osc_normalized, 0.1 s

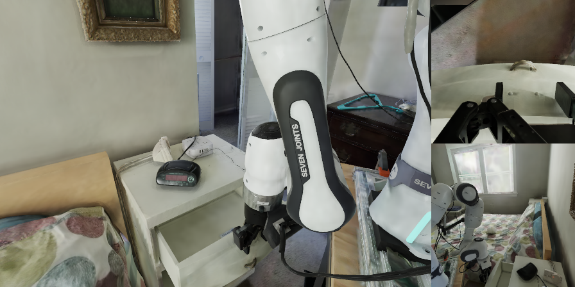R 303 72 129, 4 -9 -100, 50 86 -6, 64. Camera 211 499 633, 39 -81 -44, -90 -44 0

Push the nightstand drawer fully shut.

[0.066, -0.041, 0.000, -0.019, -0.036, 0.002, -0.43]
